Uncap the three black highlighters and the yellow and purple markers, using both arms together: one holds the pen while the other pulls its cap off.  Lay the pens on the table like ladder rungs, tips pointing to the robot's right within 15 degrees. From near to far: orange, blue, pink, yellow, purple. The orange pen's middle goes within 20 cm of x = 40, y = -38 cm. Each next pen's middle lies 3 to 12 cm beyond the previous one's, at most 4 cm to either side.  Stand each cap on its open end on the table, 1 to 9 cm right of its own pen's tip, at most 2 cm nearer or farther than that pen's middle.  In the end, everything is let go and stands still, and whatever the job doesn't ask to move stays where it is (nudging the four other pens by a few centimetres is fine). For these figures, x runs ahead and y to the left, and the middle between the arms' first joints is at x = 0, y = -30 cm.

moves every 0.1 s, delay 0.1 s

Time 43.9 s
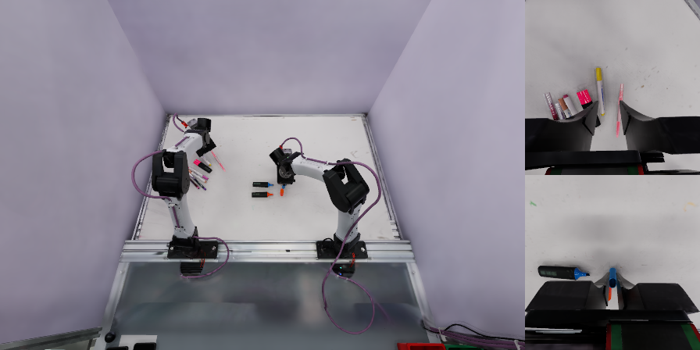C561 R523743373501594534600499502015 L423731414464579549576494565042

R503504497 L486503504504493503500
R503504497 L488501502503495503500
R503504497 L488501501502496503500
R503504497 L489501500502496503500
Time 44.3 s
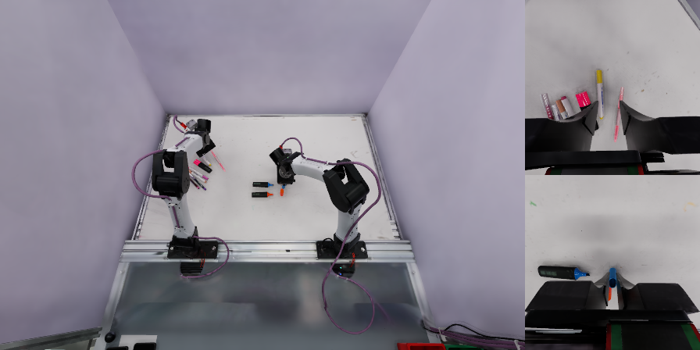C561 R523743373501594534600499502015 L422732415462578550573492568042

R503504497 L489501500501497503500
R503504497 L490501499501497503500
R503504497 L493500500
R503504497 L496500500
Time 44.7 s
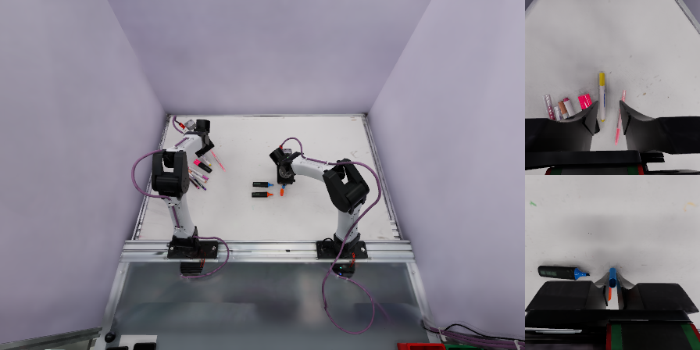C561 R523743373501594534600499502015 L420732415459577550572493569042

R503504497
R503504497
R503504497
R503504497
R503504497 L499503499499501500493
R503504497 L498506499498502500493
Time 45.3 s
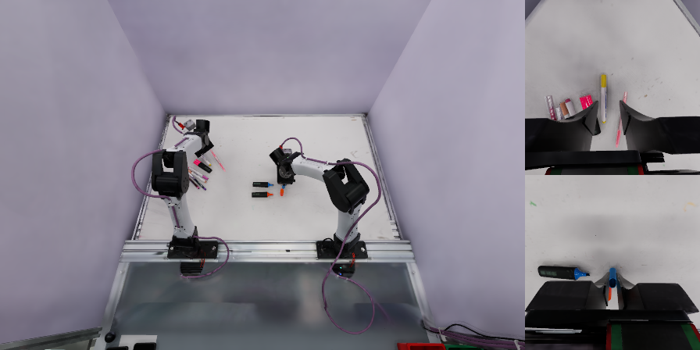C561 R523743373501594534600499502015 L419732415458576550571493570042

R503504497 L497508498498503500494
R503504497 L497508499498503499500
R503504497 L499509498497503499500
R503504497 L502509499497503499500
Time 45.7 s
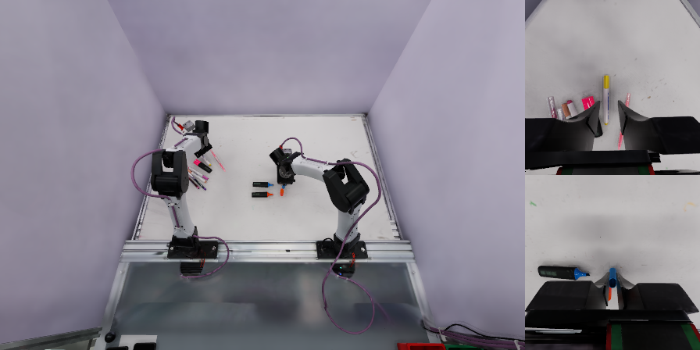C561 R523743373501594534600499502015 L417733414457576549571495570036

R503504496 L504510499497503499500
R503504497 L505511499497503499500
R503504497 L505511499497503499500
R503504497 L505509499497503499500
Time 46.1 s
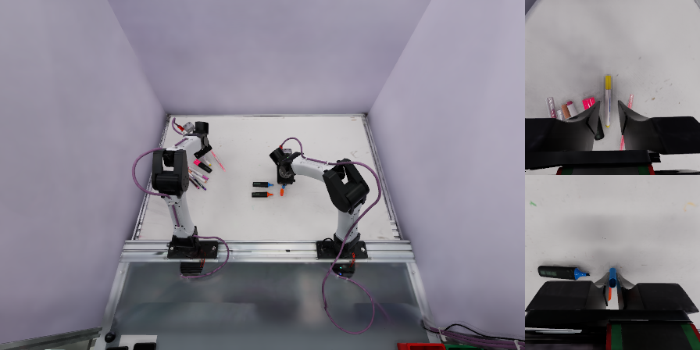C561 R523743373501594534600499502015 L417736414457577547571496571036

R503504497 L505509499497503499500
R503504496 L505509498497503499500
R503504496 L505510498497503499500
R503504497 L505511498496503499500
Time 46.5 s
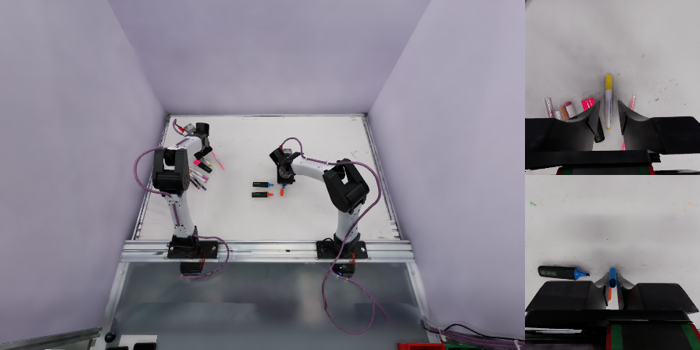C561 R523743373501594534600499502015 L417738414457578546571498571036

R503504496 L505510498497503499500
R503504496 L505510498496503499500
R503504497 L505509498497503499500
R503504497 L505508499497503499500
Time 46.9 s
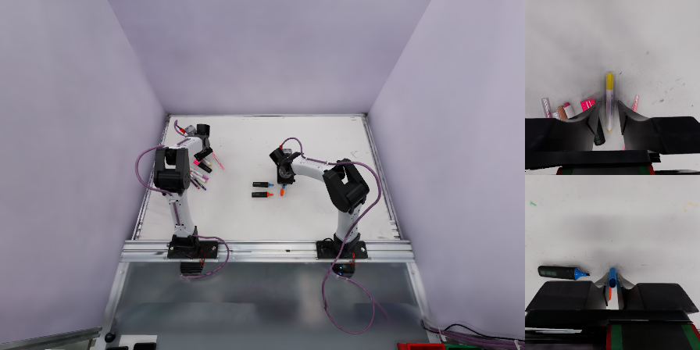C561 R523743373501594534600499502015 L417741413457579544571500571036

R503504497 L505509498497503499500
R503504496 L505509498497503499500
R503504497 L505510498497503499500
R503504496 L505512497496503499500
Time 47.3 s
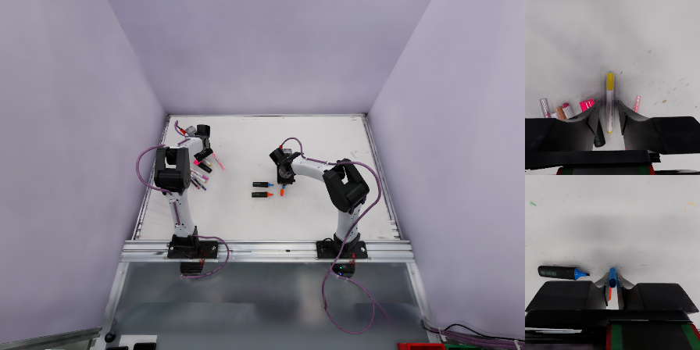C561 R523743373501594534600499502015 L417742413457579543571500571035

R503504496 L500500500500500500500
R503504497 L500500500
R503504497
R503504497
R503504496 L500490500
R503504496 L500480500500501499500
R503504496 L498464503499502493507
R503504497 L496448507499504486507
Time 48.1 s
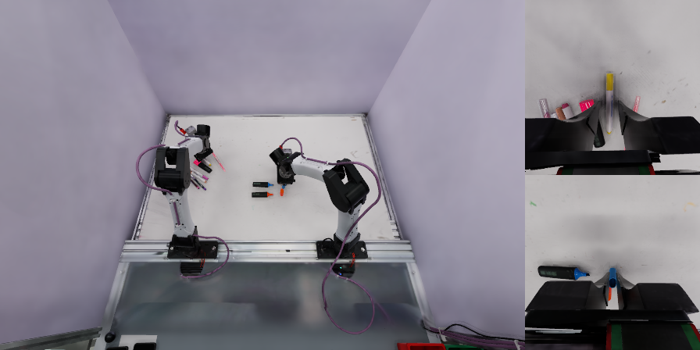C561 R523743373501594534600499502015 L417742413457579543571500571036

R503504496 L490443518500505480506
R503504497 L487446524501508475500
R503504496 L486462526500510474500
R503504497 L489483525497512474500
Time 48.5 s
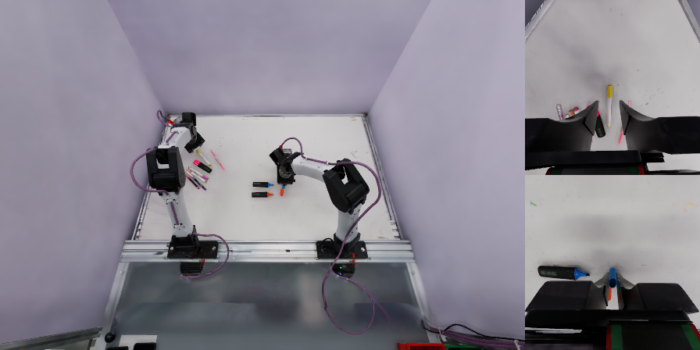C561 R523743373501594534600499502015 L409728420468583545569488572042

R503504496 L497503517494512477500
R503504497 L504515511493513479500
R503504496 L508512507495512481500
R503504496 L508504511499511482500
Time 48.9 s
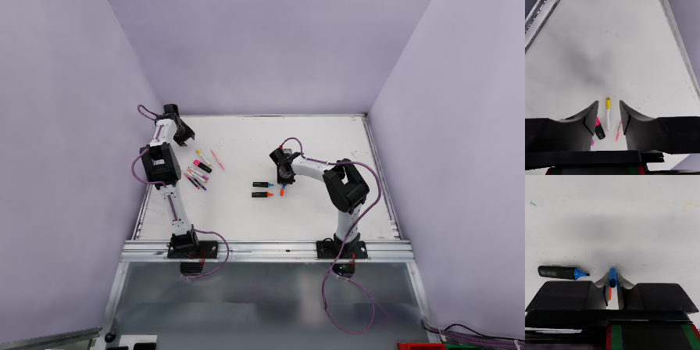C561 R523743373501594534600499502015 L401729427485589543568478569042

R503504496 L505499511500509485500
R503504496 L507496508501508488500
R503504497 L508497505500507489500
R503504496 L510497503501507490500
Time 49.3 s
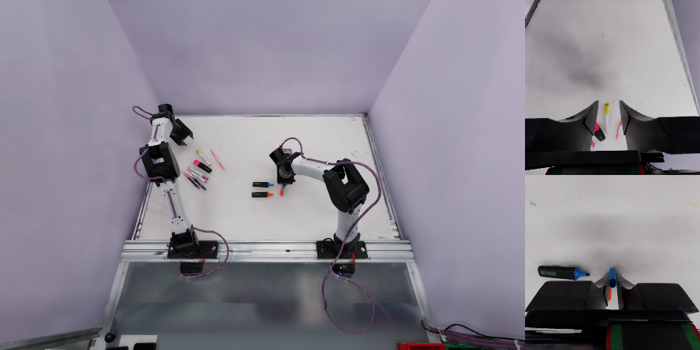C561 R523743373501594534600499502015 L399733431496590543568471567042

R503504496 L509498505501507490500
R503504496 L507499504501506491500
R503504496 L506499505501506491500
R503504497 L506499505501506492500
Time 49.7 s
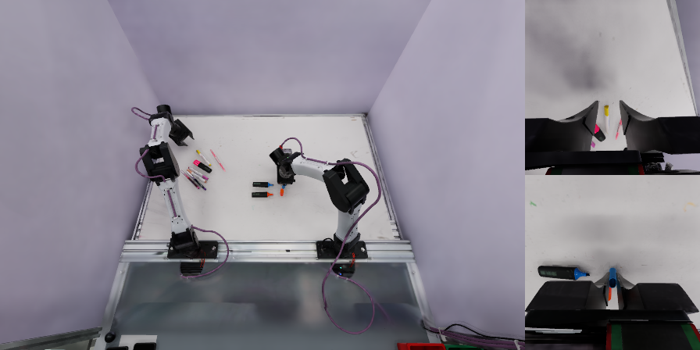C561 R523743373501594534600499502015 L399735432501591542568468566042

R503504497 L508495504502505493500
R503504496 L509493502502505494500
R503504496 L510491501502505494500
R503504496 L510490501502505495500
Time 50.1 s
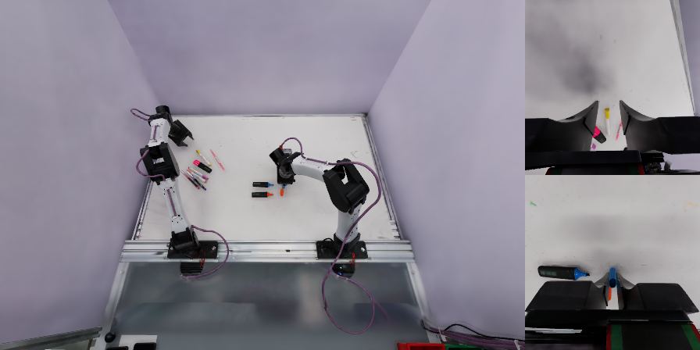C561 R523743373501594534600499502015 L398737433504591542568467566042

R503504496 L509491501502504495500
R503504497 L509491501502504495500
R503504497 L507491501502504496500
R503504496 L505492501501503497500
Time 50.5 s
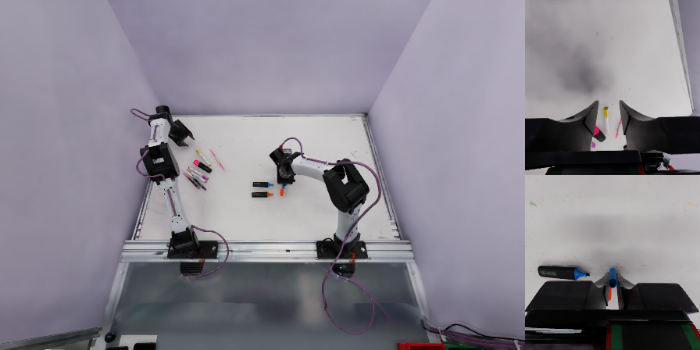C561 R523743373501594534600499502015 L400736433507590542568465564042

R503504496 L502494501
R503504496 L501498500
R503504497 L500503499
R503504497 L500505498
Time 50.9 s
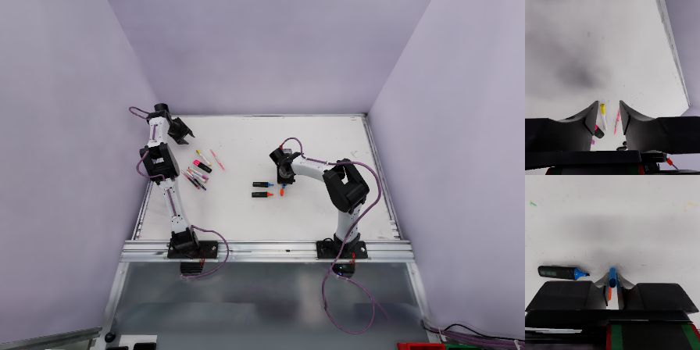C561 R523743373501594534600499502015 L401733433510589544569462562042

R503504496 L500505499
R503504496 L499503500
R503504496
R503504497
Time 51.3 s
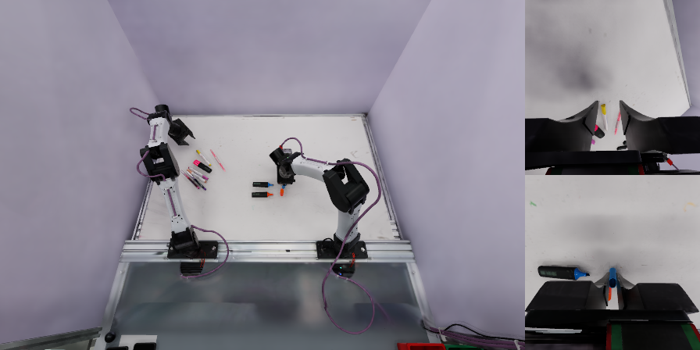C561 R523743373501594534600499502015 L401734433511590542569462562042

R503504496
R503504496 L501489499502498506500
R503504496 L504479496503497510500
R503504496 L512474487504495517500
R503504496 L520463483507494523500
R503504496 L530460482511494527500
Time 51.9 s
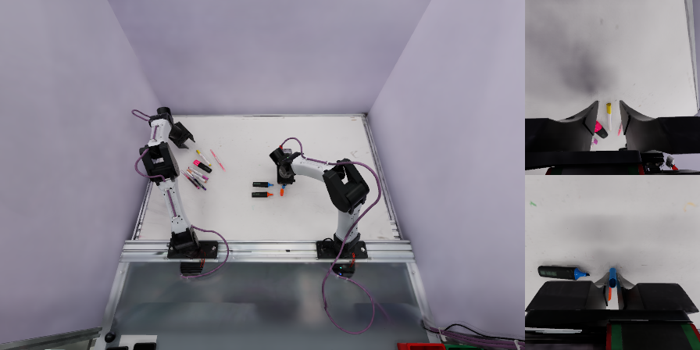C561 R523743373501594534600499502015 L401736427504592538570470565042

R503504496 L531463487514494527500
R503504496 L519475493513493522500
R503504496 L509489494512491520500
R503504496 L504497495510491518500
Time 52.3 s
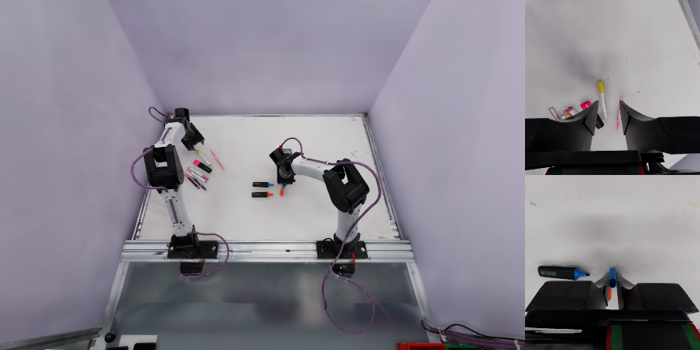C561 R523743373501594534600499502015 L414729420486589544576481563042

R503504497 L503499492509491517500
R503504496 L506492496510493516500
R503504496 L505485502511494512500
R503504496 L501484503511494510500
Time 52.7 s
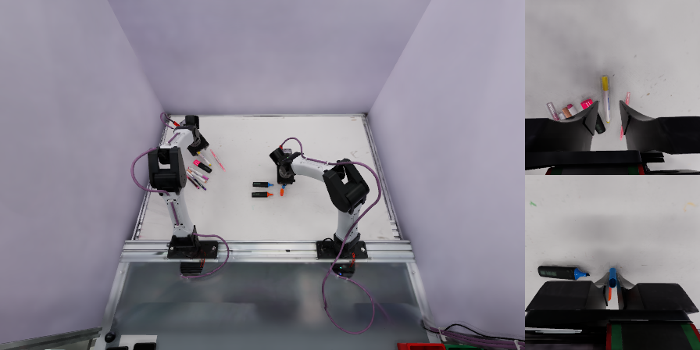C561 R523743373501594534600499502015 L417734416473586544575490565042

R503504496 L498486502510494509500
R503504496 L499490499508495508500
R503504496 L501492498507495508500
R503504496 L504491499507496508500
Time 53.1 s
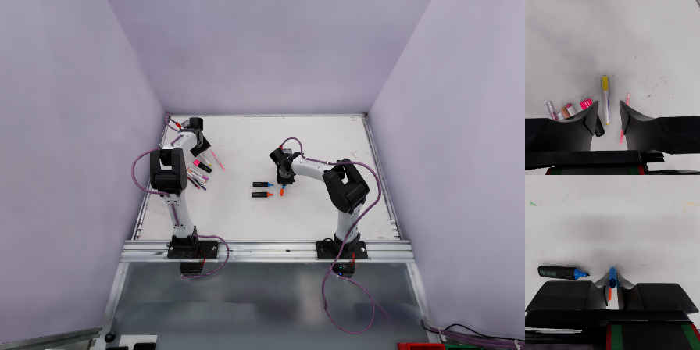C561 R523743373501594534600499502015 L417734416467582546574493567042

R503504496 L503491498508496508500
R503504496 L502489499508496507500
R503504496 L500487500507496505500
R503504496 L498484503507496504500
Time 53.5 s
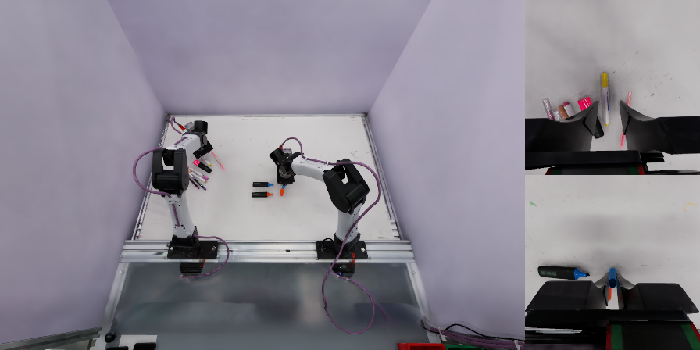C561 R523743373501594534600499502015 L418737414463581546574496567042

R503504496 L498483503507497504500
R503504497 L498483502507497503500
R503504496 L499483502507497503500
R503504496 L499485502506498503500
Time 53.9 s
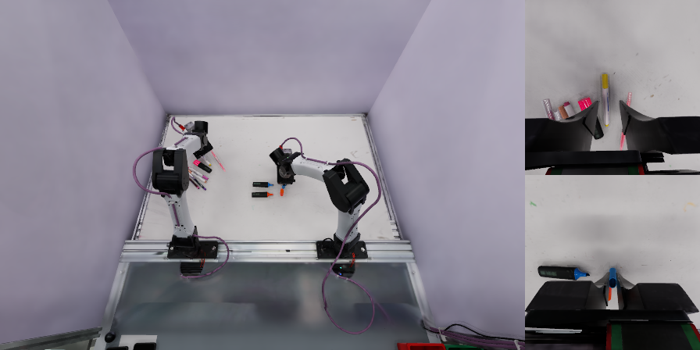C561 R523743373501594534600499502015 L418736415461579548573495568042

R503504496 L500490502504498502500
R503504496
R503504496 L499505498
R503504496 L500506497
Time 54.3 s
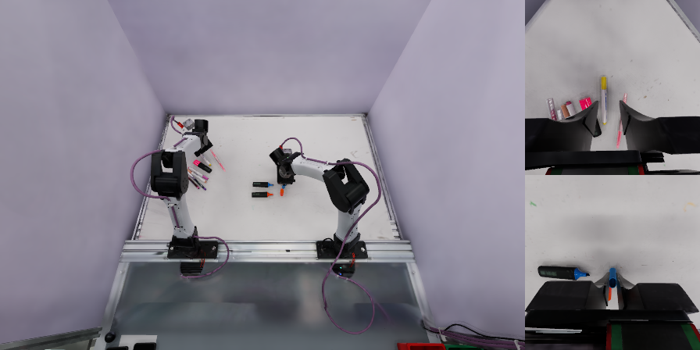C561 R523743373501594534600499502015 L418731416459575551572493569042

R504504496 L500505498
R503504496 L500504499
R503504496 L500503499
R503504496 L500503499
R503504496 L500503499
R503504496 L500503499
R503504496 L500503499
R503504496 L500503499
R503504496 L500503499
R503504496 L500503499
R503504496 L500503499
R503504496 L501503499
R503504496 L501503499
R503504496 L501503499
R503504496 L500503499
R503504496 L500502499
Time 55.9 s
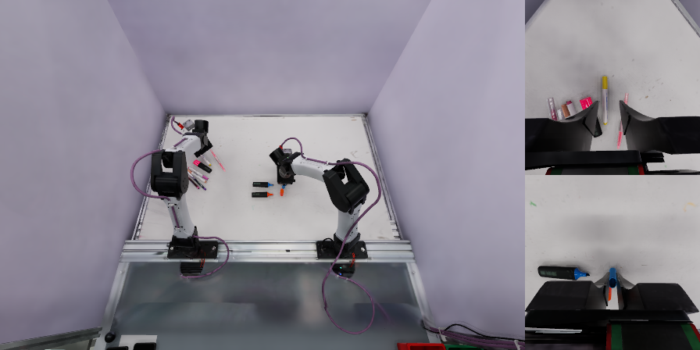C561 R523743373501594534600499502015 L418732415458575551572493569042

R503504496
R503504496
R503504496
R503504496 L501503499499501500492
R503504496 L501506498498501500492
R503504496 L501509498497501500494
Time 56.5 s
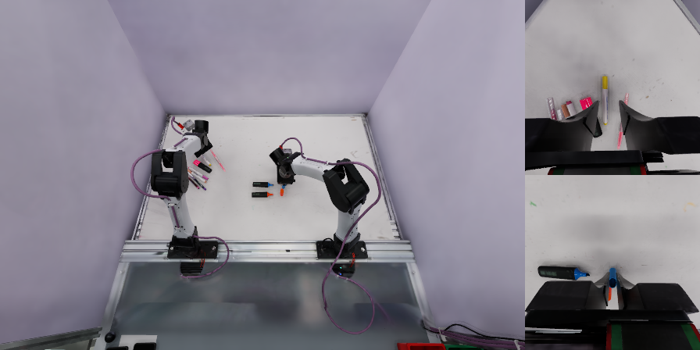C561 R523743373501594534600499502015 L418732415458576550572494569038

R503504496 L501511497497501500500
R503504496 L500511497497501500500
R503504496 L500510498497501500500
R503504496 L500509498
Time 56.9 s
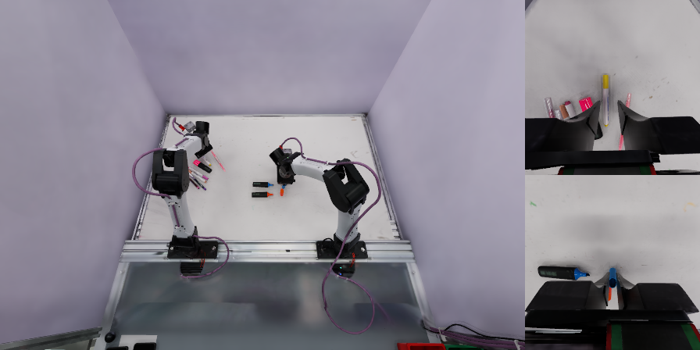C561 R523743373501594534600499502015 L418735414458577548572495569035

R503504496 L501510498497501500500
R504504496 L501509498
R503504496 L501509498497501500500
R503504496 L500509498
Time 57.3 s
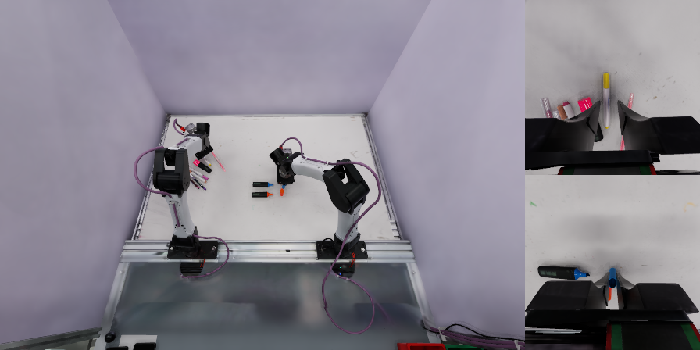C561 R523743373501594534600499502015 L418738414458578546572497569035

R503504496 L500510498497501500500
R503504496 L500509498
R503504496 L501508498497501500500
R503504496 L501508498
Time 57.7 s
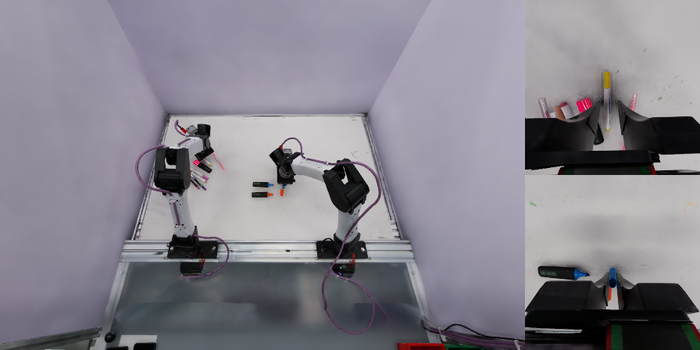C561 R523743373501594534600499502015 L418741413459579544572499569035

R503504496 L501507498
R503504496 L500500500500500500500
R503504496
R503504496 L500499500
R503504496 L500498499
R503504496 L500497499
R503504496 L500497499
R503504496 L500496499
R503504496 L500495498
R503504496 L500494498
R503504496 L500494498
R502501498 L500495497499500500472
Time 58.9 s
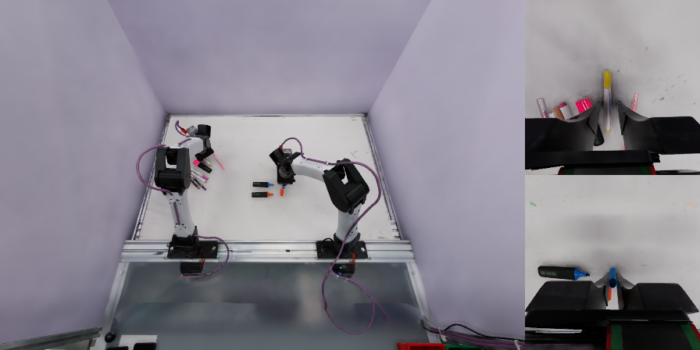C561 R523743373501594534600499502015 L418742413459580544572500569035

R501499499 L500496497498501500472
R500498499498500499540 L500497496498501500480
R500498499498500499540 L500498497498501500495
R500495499498500499536 L501485497498501500495
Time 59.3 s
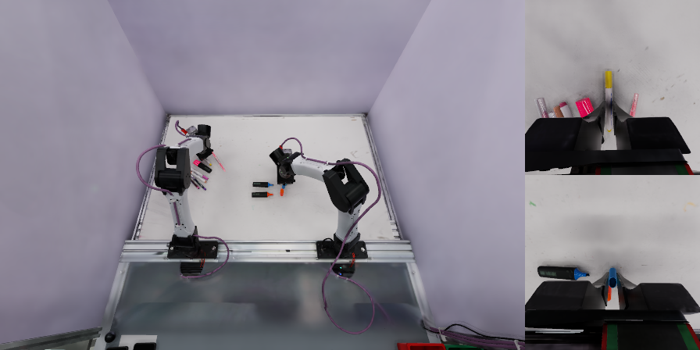C561 R523743373501594533600498502034 L418742413459580544572500569012

R499490501 L501473497498501500495
R497476503 L507457497500508498490
R496464504501500502500 L513442500505514496490
R494450506502501511500 L521436503509521494490
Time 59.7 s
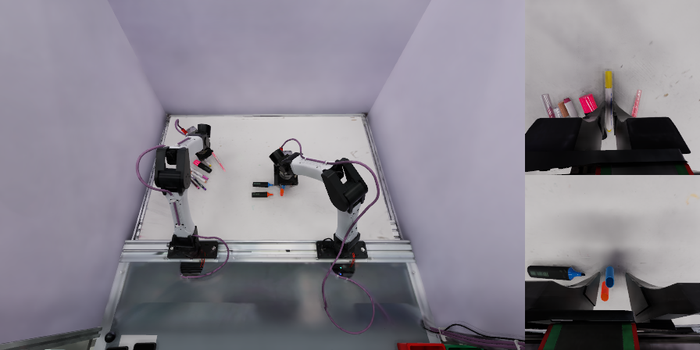C561 R524744372504595530600496502054 L419740410460582540574503568012

R493440507504501520500 L526436505513525492490
R492440509504501528500 L531453502511528491490
R491445513504501532500 L536470498509529491490
R490461516502500533500 L541481499509530490490
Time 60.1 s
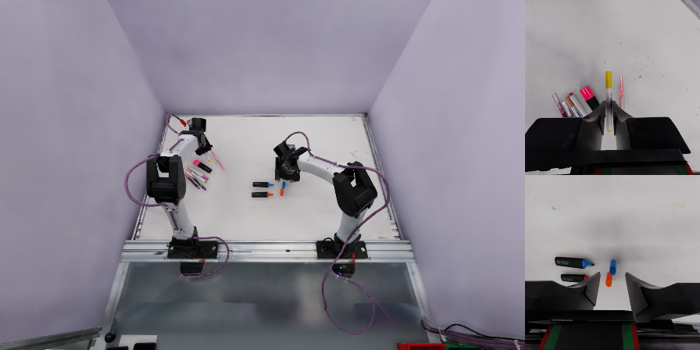C561 R523732374492594533600509500054 L425726410476581553585492552012

R485472519501498533500 L546483501510531490490
R481474525502496534500 L549480504512531489490
R478471531504496536500 L550477506514531488490
R477469534505495537500 L551477506514531487490
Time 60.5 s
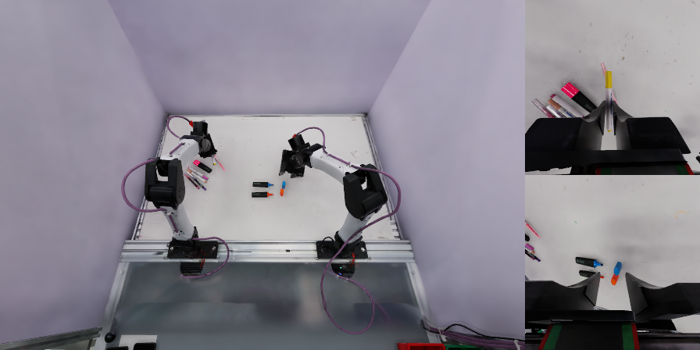C561 R523728379470590532594534495054 L435727408497582558594483529012

R477472535505495537500 L551478505513531486490
R477475534503495537500 L552477504512531486490
R477474533503495537500 L552478503512531486490
R477471533503495537500 L552480501510531485490
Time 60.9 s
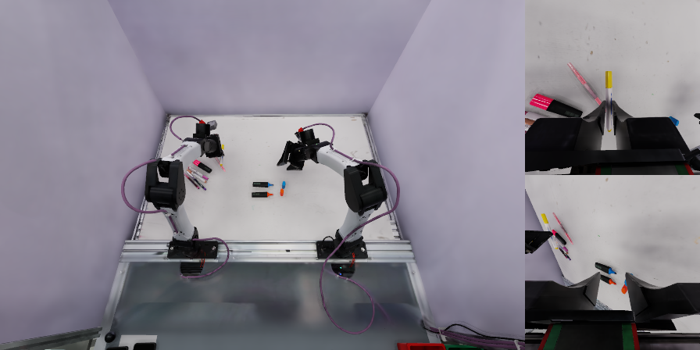C561 R520725388446577534581559495054 L448726407522578559595470504012

R478467535504495538500 L552483499509531485490
R480464534505495537500 L552487498507531485490
R482461535506495536500 L553488499507532485490
R485460526507495527500 L554485501507532484490
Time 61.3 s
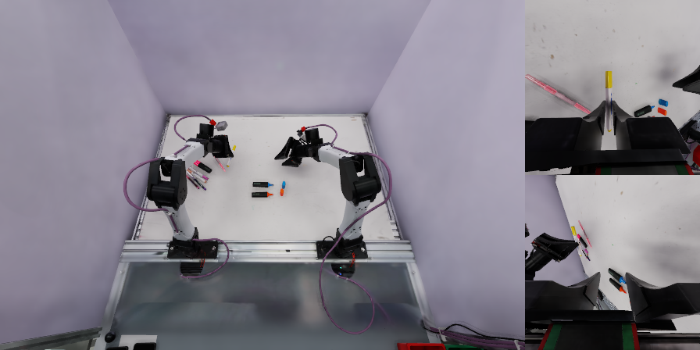C561 R516726396427561532562578491054 L460726405545573552589459480012

R488459519508495520500 L554481502507532484490
R491460513509495514500 L553479501506532483490
R493462511509495511500 L552481497504532483490
R495466510508496509500 L551483492502532484490
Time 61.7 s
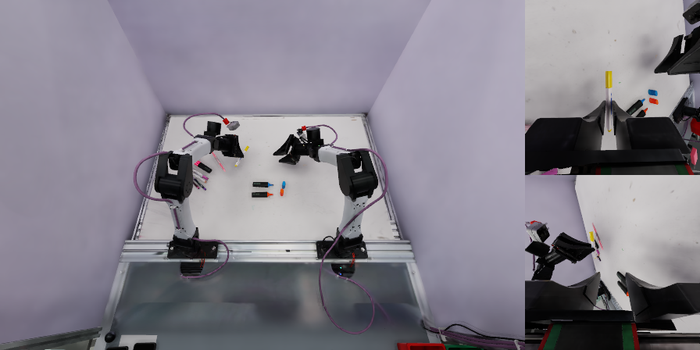C561 R513724400420550532550586491054 L473726406565565539575450457012

R496469509507496507500 L550485489500532484490
R497473508507497506500 L550485487499532484490
R499481504505497504500 L548484486498531484490
R500490500502498502500 L535485486498524487490
